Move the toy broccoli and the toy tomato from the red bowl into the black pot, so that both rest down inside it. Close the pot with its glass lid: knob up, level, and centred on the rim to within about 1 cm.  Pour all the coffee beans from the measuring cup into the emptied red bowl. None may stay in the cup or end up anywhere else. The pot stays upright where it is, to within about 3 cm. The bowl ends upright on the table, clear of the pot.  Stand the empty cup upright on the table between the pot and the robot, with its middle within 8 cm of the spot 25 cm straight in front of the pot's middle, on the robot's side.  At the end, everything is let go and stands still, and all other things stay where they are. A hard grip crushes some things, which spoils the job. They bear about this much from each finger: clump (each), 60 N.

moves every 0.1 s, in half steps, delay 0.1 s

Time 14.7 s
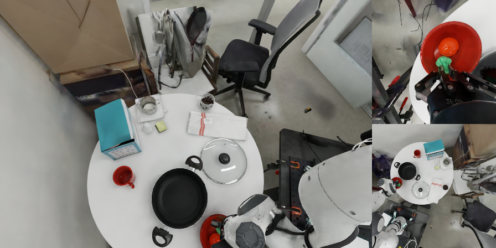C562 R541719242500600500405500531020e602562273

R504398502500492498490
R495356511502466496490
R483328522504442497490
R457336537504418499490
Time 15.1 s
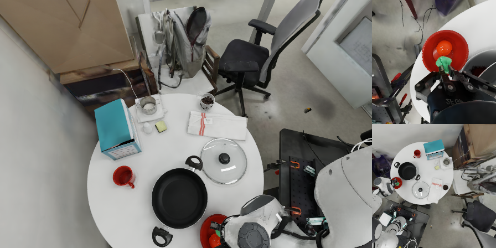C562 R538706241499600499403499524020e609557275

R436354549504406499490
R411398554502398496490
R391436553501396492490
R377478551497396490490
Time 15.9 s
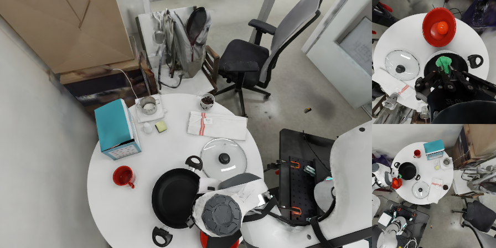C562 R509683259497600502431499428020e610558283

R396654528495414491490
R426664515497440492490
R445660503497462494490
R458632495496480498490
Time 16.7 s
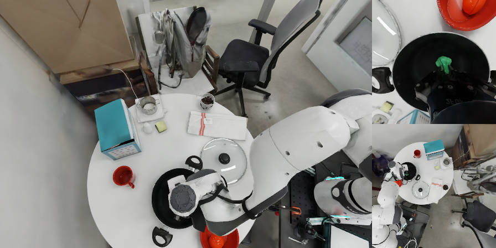C562 R498716263501600500461500408020e590581291

R480520500
R482516500
R484514500
R486514498
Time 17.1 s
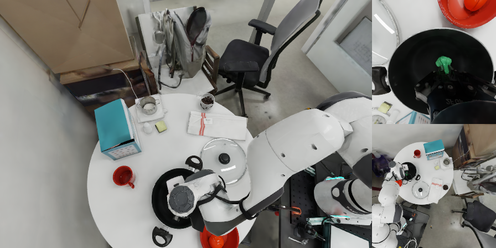C562 R497717263500600500461500408020e589583290

R492512499
R496508500
hold
hold
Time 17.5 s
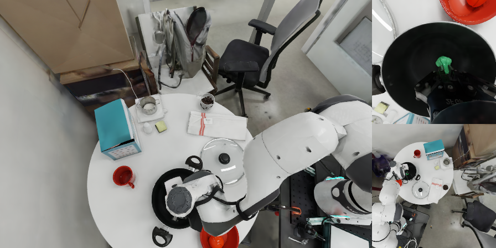C562 R495719262500600500463500407020e588585290

R502496502
R502496500
R504496500
R504496500
R504496500
R504496500
R504496500
R504496500
R504496500
R504498500
R504496500
R504496500
R504496500
R504498500
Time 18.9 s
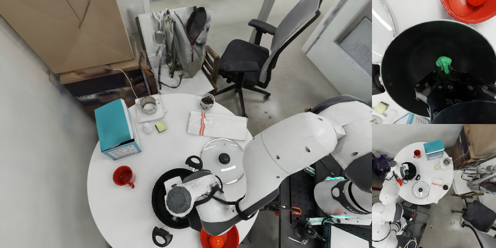C562 R495719263500600500463500407020e588585290

R504498499
R504500499
R504500499
R504500499498500500540
R502500498498500500540
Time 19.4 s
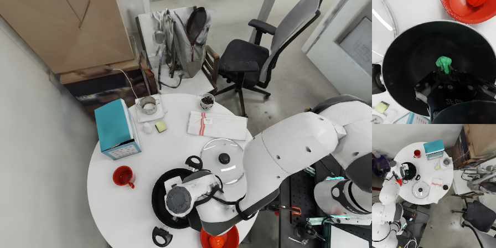C562 R495719263500600500463500407020e588585290

R502500498498500500540
R500500500498500500540
R500500500500500500537
R500500500500502500528
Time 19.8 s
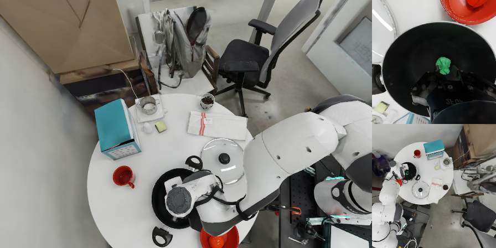C562 R496719263500600500463500407055e588585290

R500500500500500500520
R500500500500502500511
hold
hold
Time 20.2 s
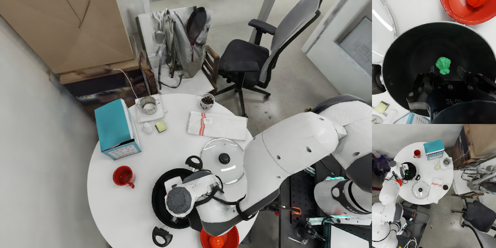C562 R496719263500600500463500407075e588585289

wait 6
R500486500
R502474500
R509436495500494500500
R516404488500488500500
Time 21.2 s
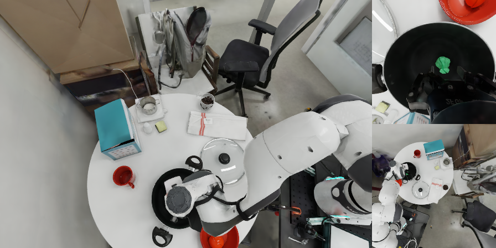C562 R495716263500600500462500408075e590582289

R540380469500462500500
R564368453500440498500
R593390435500418498500
R612416423502404498500
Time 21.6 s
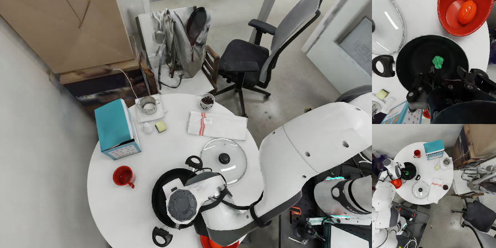C562 R499701257499600499478499402075e595574289

R623454418502396498500
R623480418502394500500
R615508419500392502500
R605526420500392504500
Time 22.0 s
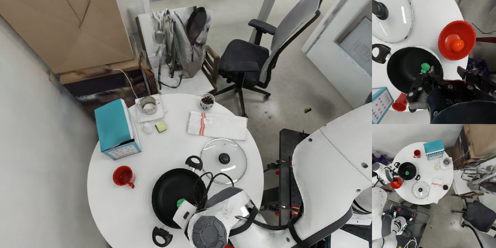C562 R519694241503600500532499405075e604563286

R589560428497396506500
R577586433497400506500
R549606448495418505500
R526618455493434505500
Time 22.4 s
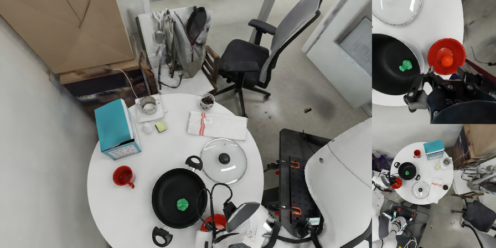C562 R534703233502600503572501431075e603563285

R502610464492458503500
R488600470492474503500
R477584475492484503500
R468572478493490505500
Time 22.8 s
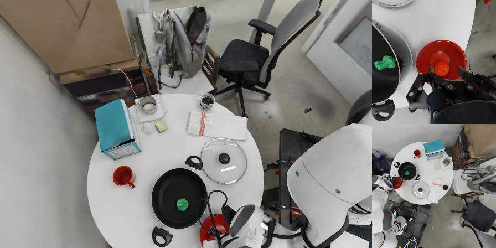C562 R539718231503600503582499443075e597569284

R466560478493492507500
R467552476493494507500
R469536474493496507500
R471524474495496505500
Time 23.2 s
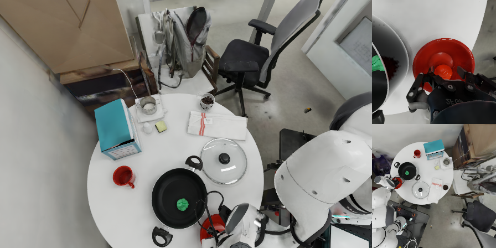C562 R538724231503600502583499444075e593574284

R473516476495496505500
R472512478495496505500
R474512481495498505500
R474512481495498505500
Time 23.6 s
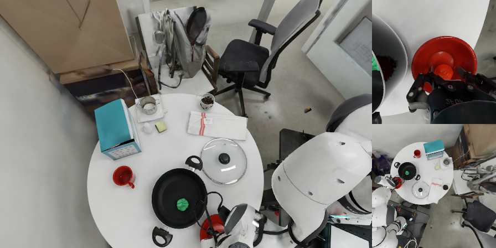C562 R537725231503600502583499445075e592575283

R478512481495498505500
R486510486
R493506491
R496502498
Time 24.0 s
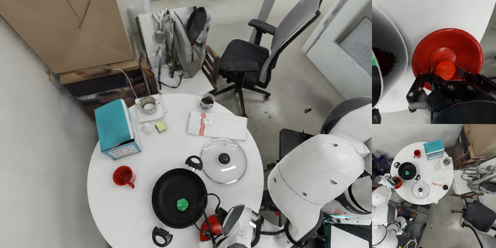C562 R535727228500600500584499446075e591577283

hold
R502496502
R502496502
R504496502
R504496502
R504496502
R504496502
R504496502
R504496502
R504496502
R504496502
R504496502
R504496502
R502496502
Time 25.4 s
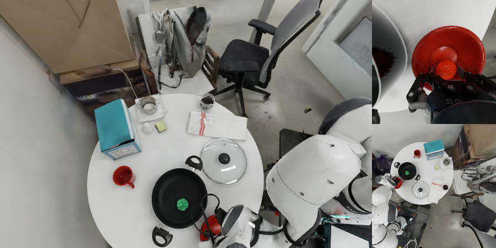C562 R534727228500600499584499445075e591578283

hold
hold
hold
hold
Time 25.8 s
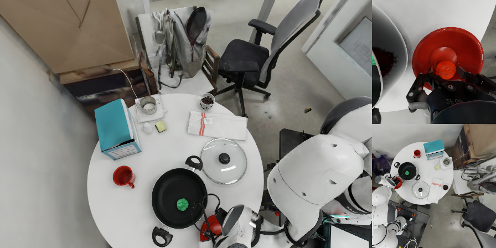C562 R535726228500600500584500445075e591577283

hold
R500502500500500500460
R500502500500500500460
R500502500500500500460
R500502498500500500460
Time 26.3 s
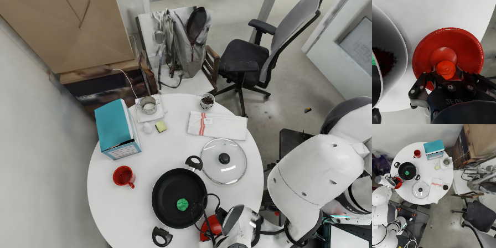C562 R535726229500600500584500445059e591577283

R500502500500500498460
R500502498500500498460
R500502498500500498460
hold
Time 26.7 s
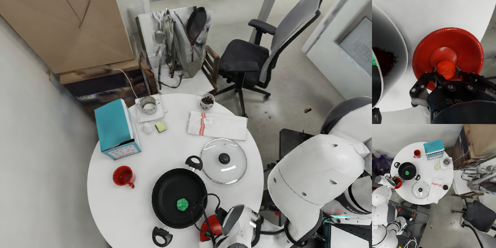C562 R535726229500600500584500445055e591577283

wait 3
R500488498
R500474500
R500434500
R497396506
R489352525
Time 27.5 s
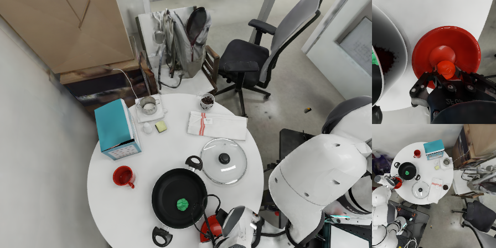C562 R534723227501600499583498444055e593575284

R486324549
R471332585506496503490
R460352614506496503490
R442398642506496501490
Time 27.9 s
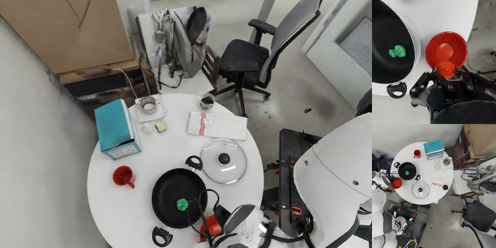C562 R529701231500600498583499444055e602565287

R428436656
R416472661
R402492659
R401528649496496498490
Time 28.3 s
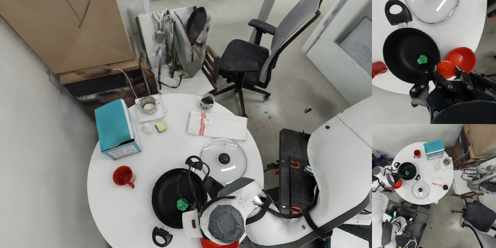C562 R517690258499600502583502444055e609561293

R401558637494496497490
R414604608494496497490
R425638586494496497490
R443652553496494498490
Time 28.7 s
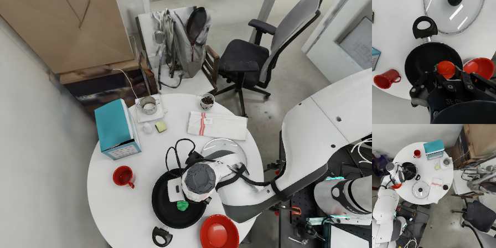C562 R507697275500600501582501443055e604568299

R452652526498494500490
R461626509498494502490
R465600504500496504490
R469568504499496506490
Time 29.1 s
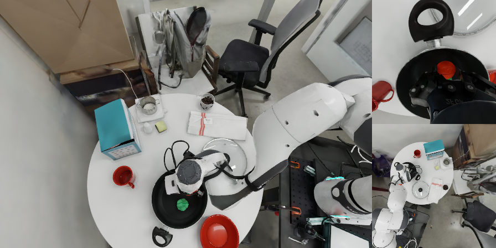C562 R504719279503600499583497445055e594582303

R471546508501498506490
R475528509
R477516509
R479508509
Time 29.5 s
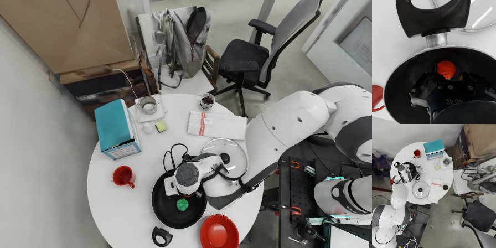C562 R503724279503600499584497445055e592587303

R479506507
R481506508
R485508506
R490508503
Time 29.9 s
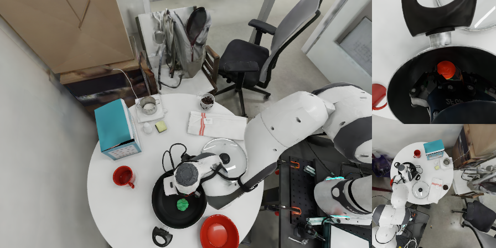C562 R502724280501600500584499446055e591587303

R494506501
hold
hold
hold
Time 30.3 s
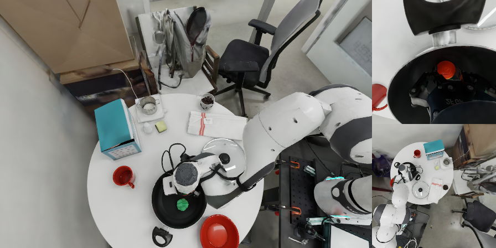C562 R501725280500600500584500445055e591589303

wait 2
R504498500
R504498500
R504498500
R504498500
R504498500
R504498500
R504498500
R504498500
R504498500
R504498500
R504498500
R504498500
R502498500500500500521
R502496500500500500521
R502496502500500500521
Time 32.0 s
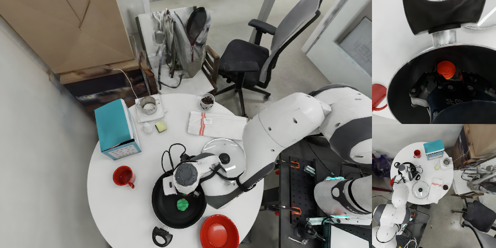C562 R501725280500600500584500445062e591589303

R502496502500500500514
R502498500500500500505
hold
hold
